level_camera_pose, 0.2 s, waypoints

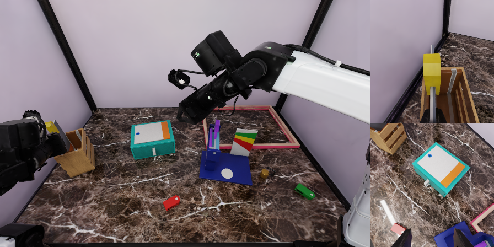R -1 282 376, -55 74 39, 58 1 81, 45. L -454 391 375, -40 43 81, 90 1 44, 5. Camera 581, -1 65 76, 100 1 0
R500570344445574539558501581045 L387598344460543581590501544005

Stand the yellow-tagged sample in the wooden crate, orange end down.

R500571344445574538558501582046 L387604344461545580590500543000
